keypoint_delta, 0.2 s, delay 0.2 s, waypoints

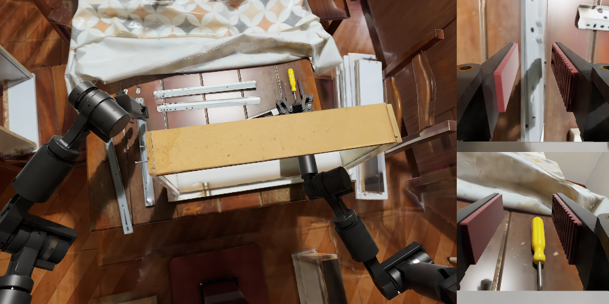R 273 911 459, -4 26 96, 96 -26 11, 44. L -199 939 343, 9 97 23, 98 -13 17, 30. Camera 994, 8 97 25, 100 -8 0

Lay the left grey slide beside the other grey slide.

R500500499497501500505498501 L479500423502495520493498515
